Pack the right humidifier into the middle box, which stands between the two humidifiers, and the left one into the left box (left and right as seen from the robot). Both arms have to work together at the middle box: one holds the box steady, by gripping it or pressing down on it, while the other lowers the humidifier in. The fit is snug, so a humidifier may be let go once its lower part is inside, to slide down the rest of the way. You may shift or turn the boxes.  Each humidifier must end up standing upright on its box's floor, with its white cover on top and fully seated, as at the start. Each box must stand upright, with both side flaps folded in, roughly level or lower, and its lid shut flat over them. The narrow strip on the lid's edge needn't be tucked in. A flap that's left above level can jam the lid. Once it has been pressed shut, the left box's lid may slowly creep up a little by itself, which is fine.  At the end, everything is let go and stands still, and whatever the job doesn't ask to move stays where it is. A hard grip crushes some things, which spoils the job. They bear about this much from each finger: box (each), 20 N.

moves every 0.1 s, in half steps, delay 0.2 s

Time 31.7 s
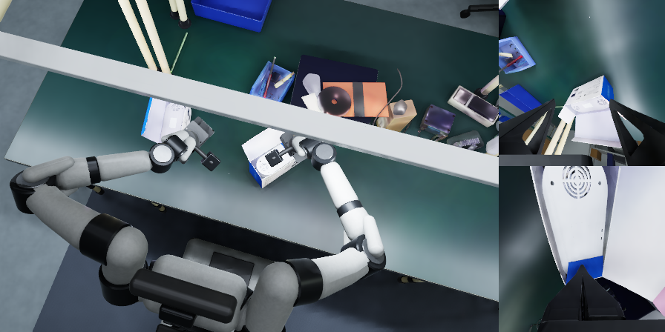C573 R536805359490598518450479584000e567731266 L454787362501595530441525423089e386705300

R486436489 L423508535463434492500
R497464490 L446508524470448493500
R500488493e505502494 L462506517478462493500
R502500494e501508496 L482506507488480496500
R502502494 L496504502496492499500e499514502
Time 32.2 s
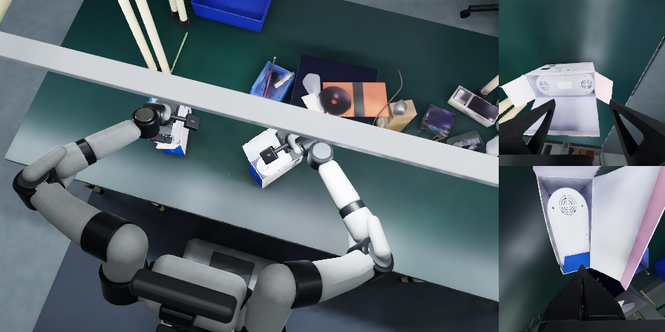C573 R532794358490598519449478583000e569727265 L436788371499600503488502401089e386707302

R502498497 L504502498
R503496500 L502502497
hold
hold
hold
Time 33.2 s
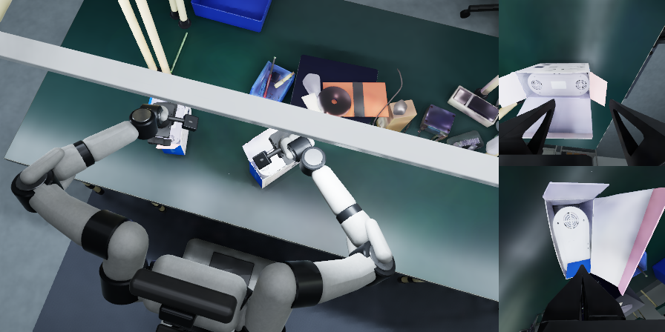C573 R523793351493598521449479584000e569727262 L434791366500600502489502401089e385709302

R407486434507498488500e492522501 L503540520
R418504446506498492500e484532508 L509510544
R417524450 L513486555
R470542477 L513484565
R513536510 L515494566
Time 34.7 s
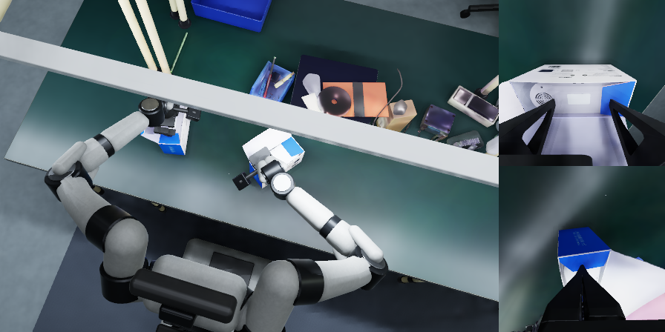C573 R514805344501597525446480582000e568733262 L435802383499600498490498401089e397722311

R503408522490500493500 L515448592
R501386528488498493500e496460532 L521482599
R491404558476498485500e462466577 L524530561
R483432582465498476500 L528560519497506498500
R470462583467498480500 L515548486498506499500
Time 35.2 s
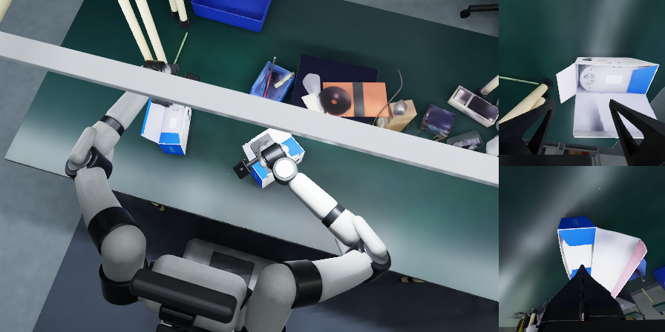C573 R517786350510599513446494584000e564726269 L436791405499600501491501400089e407721317

R465472569475496486500 L500526467
R475488536485496494500e439438554 L491496466
R488492513495498496500e470450523 L483488467
R492494504 L484496455
L485504444
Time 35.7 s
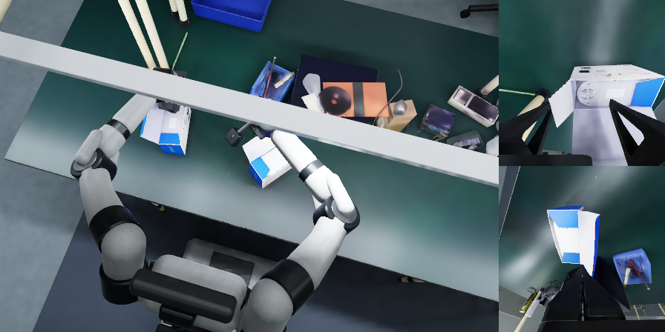C573 R513780363522597494446518582000e549717287 L439796399500600501487501401089e406723316

R498504499 L484526445
R498506499e489462504 L484542455
R498504499e486454505 L489548472
R501492506 L496546482
R498490506 L499526494
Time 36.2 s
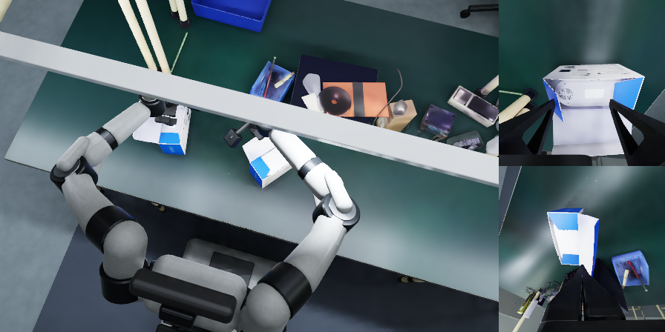C573 R513782362522597492446519582000e548713288 L437801388500600501487501401089e398722312

R500504497e493482502 L498512496
R502506497e490474503 L499478492
L495450486
R500496503 L487416488501526498500
L474394495503548500500
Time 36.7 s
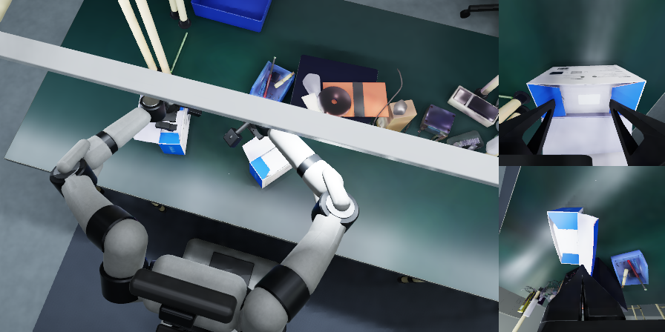C573 R513780363522597494446518582000e546708288 L437801385500600500487500401089e395720310

Re483468502 L469410491512560497500
Re480462503 L471436488522562491500
R502494504 L469460484530560487500
R499494504 L465470483531558486500
L466474482531558486500
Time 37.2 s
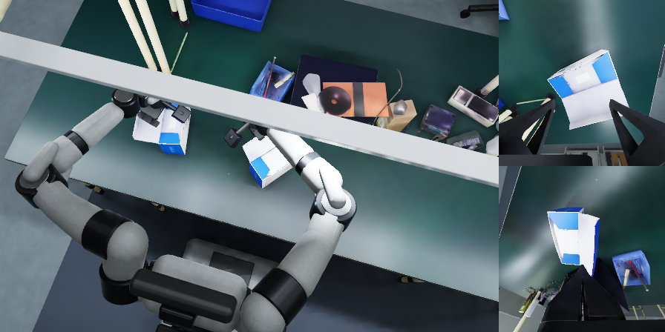C573 R513780363522597494446517583000e544704289 L433782382508599512440515421089e385707301

R500504497e486476502 L466472485531556486500
Re483474502 L475476486524544488500
R500496503 L480484490517534491500
R500496503 L489492494509518494500
L494500498
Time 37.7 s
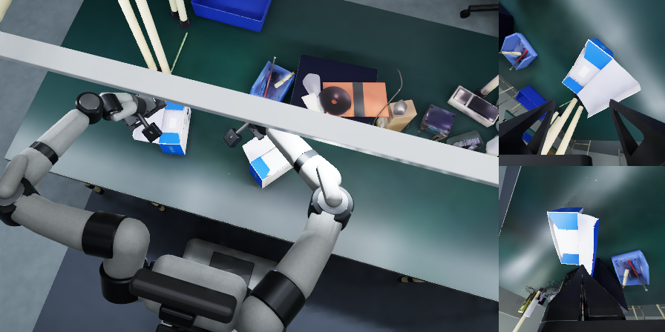C573 R513781363522597494446518582000e543702289 L427776379528592527416537460089e379700293

hold
hold
hold
hold
hold
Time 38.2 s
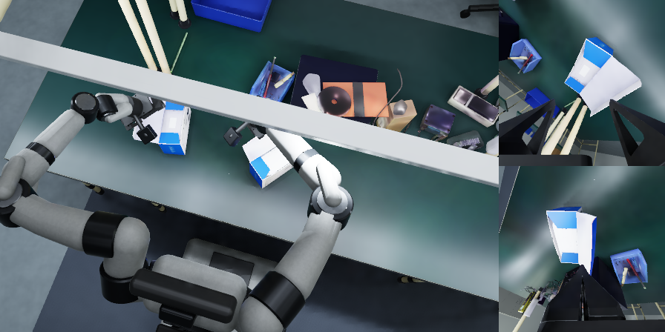C573 R513780363522597494446517582000e542701289 L426776379529592527416539462089e378700292

hold
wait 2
R485506519 L477514507495504504500
R473512539 L455528516491508506500
R459538544 L429554527487508508500
R458562539 L429572524482514507500
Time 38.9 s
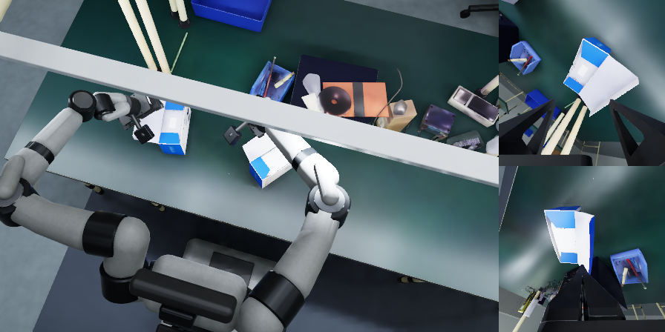C573 R511781367521598494447517583000e539703291 L421777381528593525414536464089e379703294

R475582516 L456592515486508505500
R487586500 L496602502492504501500
R505562484 L522600494495504496500
R520542470 L519596495
R523498470 L535554497
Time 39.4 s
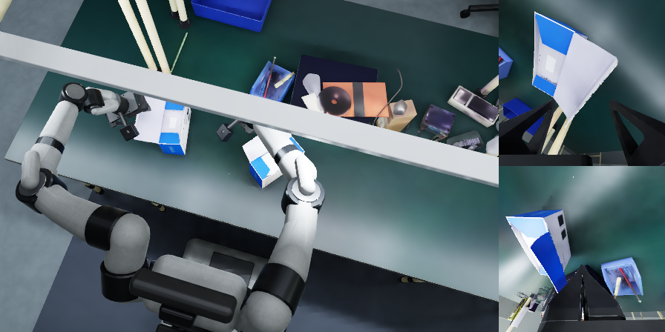C573 R506798371521597493446517582000e532712296 L411798384526595515410530467089e384717302

R524466475 L547520498
R528450476 L542474501
R532454471 L519452502
R545476451 L512438504e486470489
R553492440e550462460 L518438503e486470489
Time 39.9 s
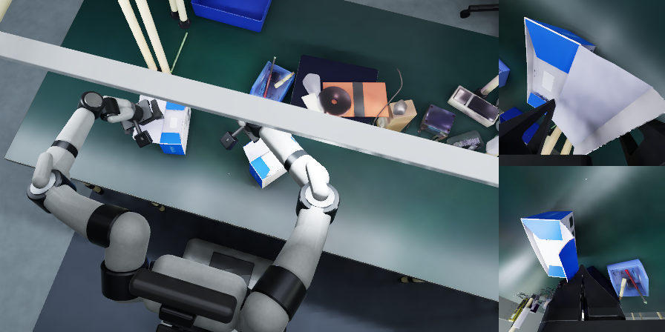C573 R510792364521598495445516582000e540708291 L419801383528595514411531468089e385721303

R552518442e545478464 L530444500
R546534449 L530448500
R532546461 L545456497
R523552470 L555464497
R512548484 L570486493
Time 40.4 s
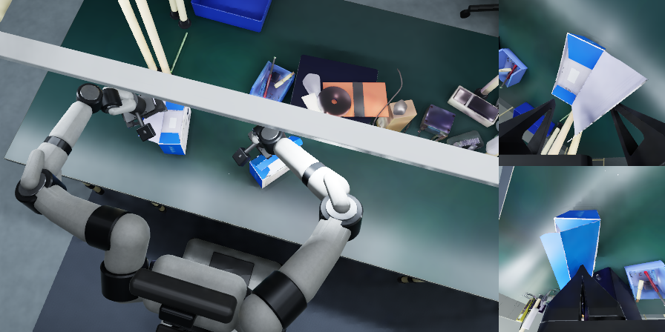C573 R520797351521597494446517582000e549704285 L426788383527595515411531467089e383715302

R506540489 L578502494
R504524495 L578530489
R504512498 L572548487
R503506500 L550558490
R503506500 L540568487
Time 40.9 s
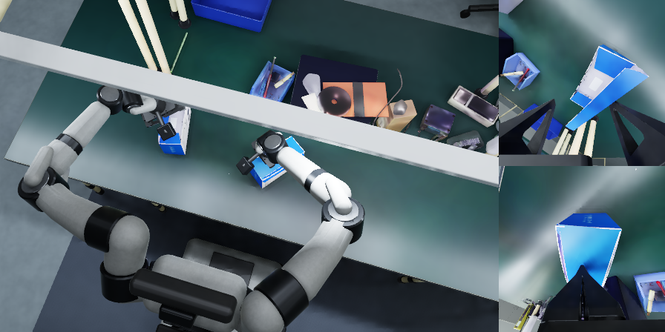C573 R521804348521598494446517582000e550707284 L442788383527595517411531467089e385716304

R504506498 L525564487
R504506498 L514556488
R504508498 L504536491
R504508498 L499520492e500516497
R504506498 L498512493
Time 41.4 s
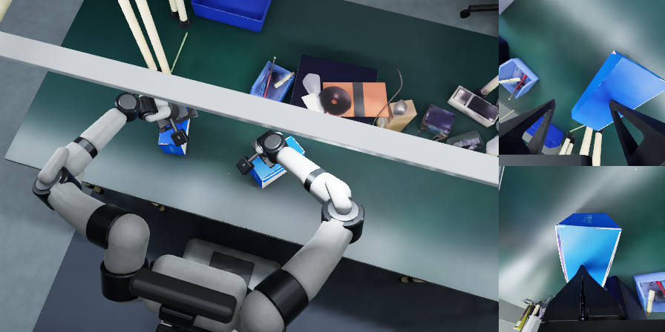C573 R521804348521598494446517582000e550707284 L448799382527595516411531468089e388723306

R504506498 L499512492
R504506498 L501508496
R504506498 L499508494
R504506498 L498506496
R504508498 L498506496
R504478495500500500540 L502476497
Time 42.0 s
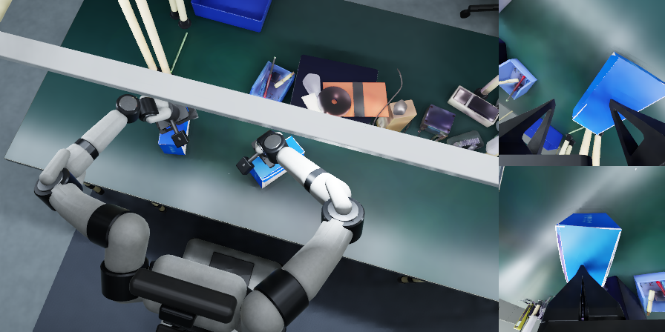C573 R521804348521598494446517582000e550706283 L448800382528595516411531467089e388724305

R506448492500500500540 L506446495
R505418474501500498540 L522414484
R503404457500500497540 L529390482
R501418456500502497540 L531406476
R507438460500504497534e526464459 L525430477
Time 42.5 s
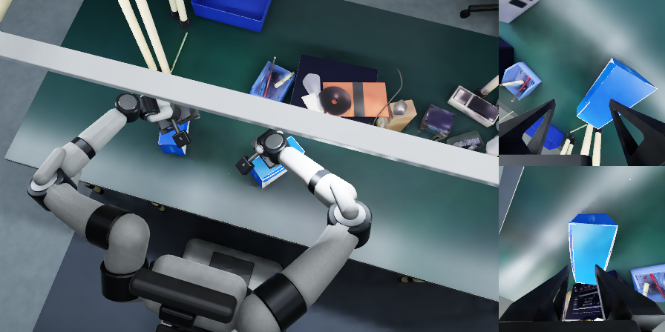C573 R520790344520598495444516581056e553699280 L452788377527595514411530467089e386719304

R508468476500502497517e519488475 L512462487
R504488491500502500506 L504482495
R506498502 L500490503
R503498502 L500492503
R504498501 L502492504
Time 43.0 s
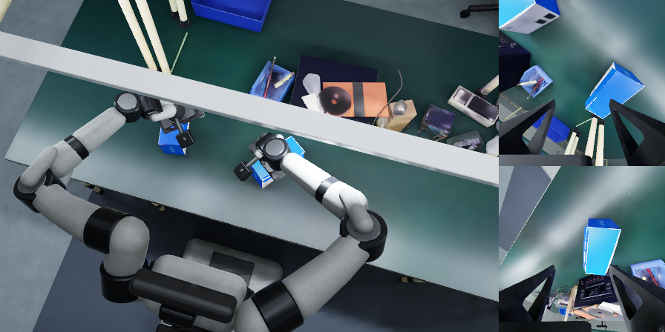C573 R520783338521598494445517582089e556693274 L455780374527595515410530467089e384712302

L503492502
R504500501 L503492502
L502494501
hold
hold
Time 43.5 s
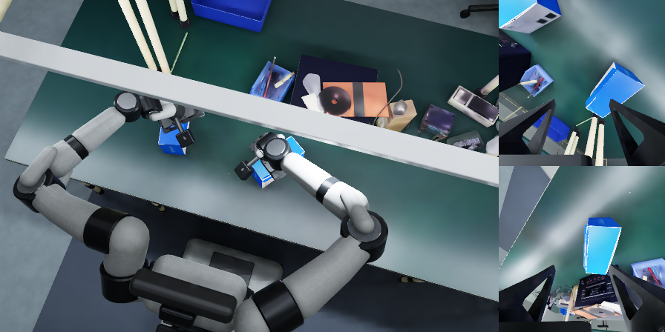C573 R521783339521598494446517582089e556693274 L455779374527595515411531467089e384712302

hold
hold
hold
hold
hold
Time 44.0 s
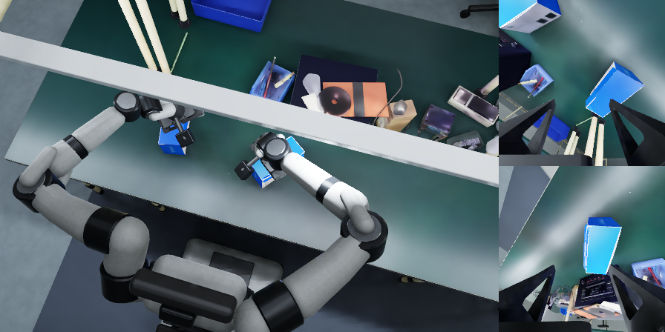C573 R521783339521598494446517582089e556693274 L455779374527595515411530467089e384712302

hold
hold
hold
hold
hold
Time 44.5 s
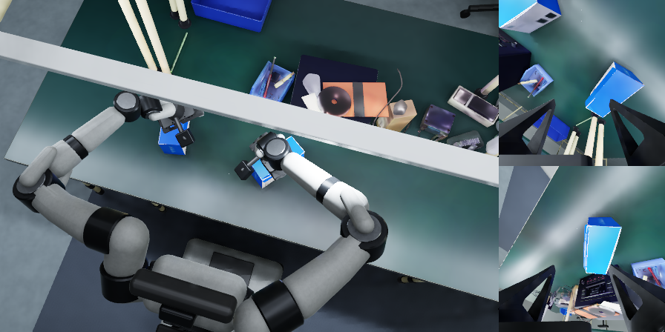C573 R521783339521598494446517582089e556693274 L455779374527595515411530467089e384712302

hold
hold
hold
hold
hold
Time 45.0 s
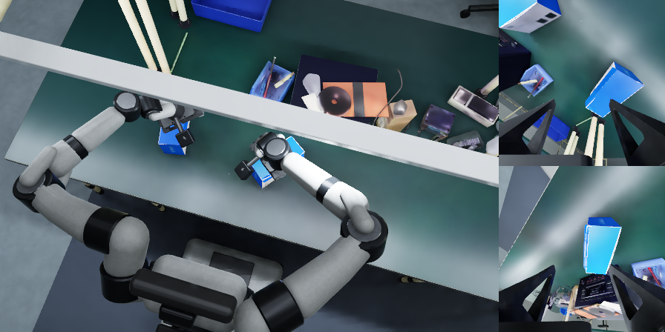C573 R521783339521598494446517582089e556693274 L455779374527595515411530467089e384712302

done
